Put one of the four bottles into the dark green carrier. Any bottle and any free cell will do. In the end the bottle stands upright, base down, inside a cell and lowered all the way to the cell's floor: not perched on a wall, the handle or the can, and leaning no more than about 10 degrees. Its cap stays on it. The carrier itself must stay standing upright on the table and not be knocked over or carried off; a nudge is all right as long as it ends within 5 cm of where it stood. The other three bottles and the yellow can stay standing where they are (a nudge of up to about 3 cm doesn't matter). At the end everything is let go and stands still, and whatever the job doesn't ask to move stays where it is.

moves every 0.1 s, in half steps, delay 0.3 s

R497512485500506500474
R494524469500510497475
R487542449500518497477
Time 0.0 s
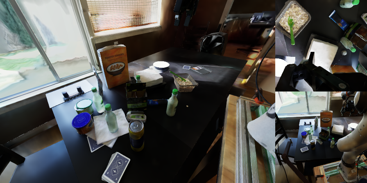C536 R549516396488599498427490432085e623425299

R484550433501522496487
R487548433503522497500
R491546428504524495500
R495546427504526495500
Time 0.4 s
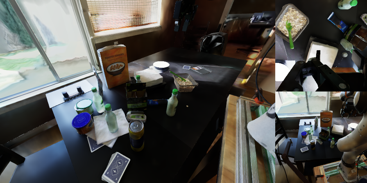C536 R548521392489599497423490437061e622425298

R496546428504526495500
R496550428504526495500
R496552428504528495500
R497550431504528495500
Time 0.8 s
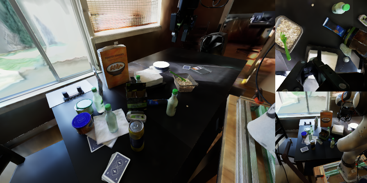C536 R545530381492600497416492446059e623425296

R494554431504528495500
R494556431504528495500
R493556433504526495500
R491560434503526497500
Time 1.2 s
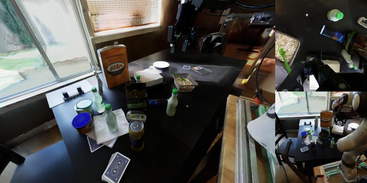C536 R543539371495600498409495458059e623425293

R491560441503526497500
R490556448501524498500
R490548458501520498500
R489542468500516500500
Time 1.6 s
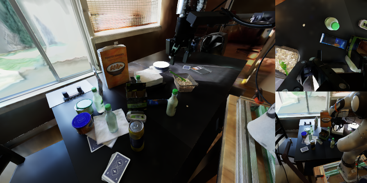C536 R542548361498600499405498470059e621425292

R489538476499512502500
R489532481499508502500
R491528483499506502500
R490524484
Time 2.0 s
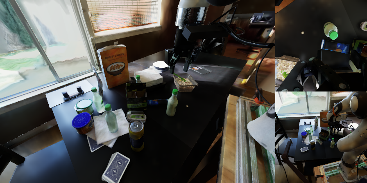C536 R541555356500600500402500478059e619425292

R490522484
R490520484499506502500
R490520484499506502500
R491518485
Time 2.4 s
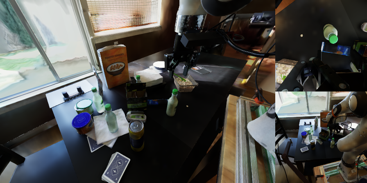C536 R541559354500600501402500480059e617425294

R492512488
R493508489
R492504491
R493502492
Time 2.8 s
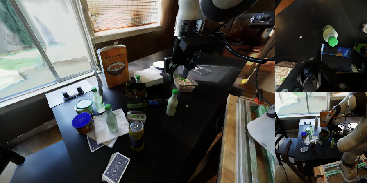C536 R541561353501600501402501481059e615425295

R493502492
R493502492
R493502492
R497500495
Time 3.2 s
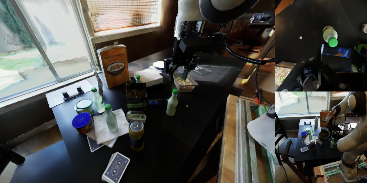C536 R541562353501600500402501481059e615425295

hold
hold
hold
hold
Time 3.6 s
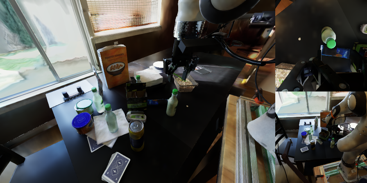C536 R540562352500600500402500482059e615425295

R501518498
R501536498
R503554497
R503562497
R504560498
R502550501
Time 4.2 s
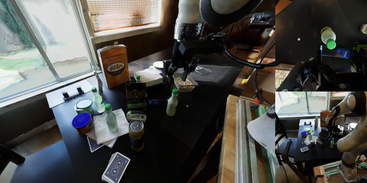C536 R540564352499600500402499482059e613425296

R500540503
R501532506
R501526506
R502522507
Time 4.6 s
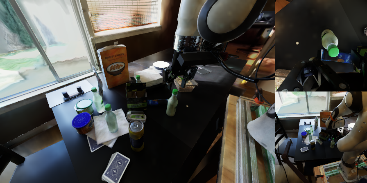C536 R540572350499600500401499483059e607425302

R502522507
R502522507
R502518507
R504512508
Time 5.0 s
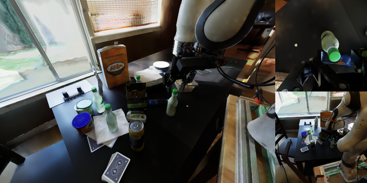C536 R540576350499600499401499483059e604425305

R502506510
R502502510
R502500510
R502500510
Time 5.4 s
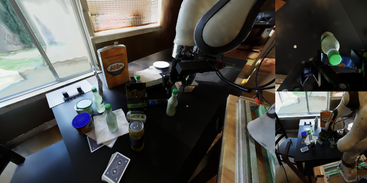C536 R540579350499600499401498484059e602426307

R502500510
R501500508
R498500506
hold
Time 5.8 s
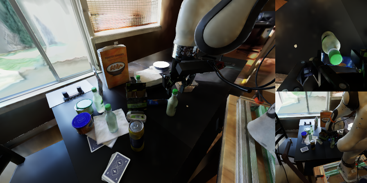C536 R541579350499600500401499483059e601426307

hold
hold
hold
hold
